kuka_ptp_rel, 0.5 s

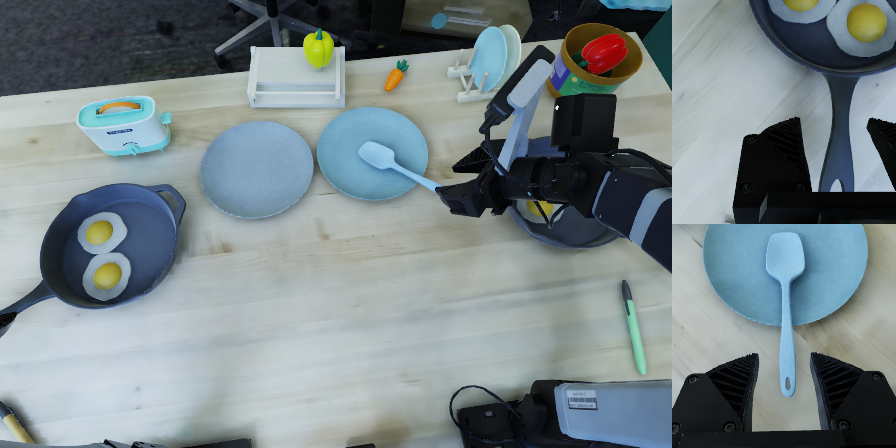R joints -11 89 50 -21 -37 -44, 373 -201 85, 51 52 -68, 70 -71 -2, 46. L joints 61 119 93 -79 38 117, 262 491 80, 44 -47 -76, -76 -65 -4, 60. Camera 58 25 655, 41 -5 -91, -13 -99 0

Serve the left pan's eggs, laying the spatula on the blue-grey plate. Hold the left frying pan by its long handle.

L: PTP_REL {A1 0.08, A2 0.17, A3 0.19, A4 -0.40, A5 -0.01, A6 0.22}
L: GRIP(59.3)
